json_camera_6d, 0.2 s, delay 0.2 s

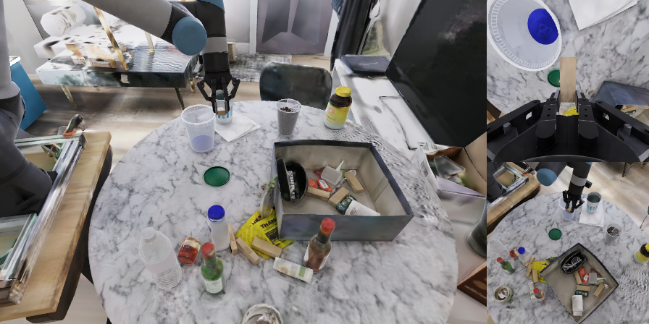R -70 -169 795, 7 93 35, 98 -14 17, 23. Camera 623, 0 -72 -69
{"arm": {"position": [-0.070, -0.169, 0.795], "rotation": [-0.208, -0.329, 0.921, 0.975, -0.142, 0.170], "gripper": 0.023}}

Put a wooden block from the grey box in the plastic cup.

{"arm": {"position": [-0.149, -0.198, 0.820], "rotation": [-0.287, -0.252, 0.924, 0.947, -0.217, 0.235], "gripper": 0.013}}
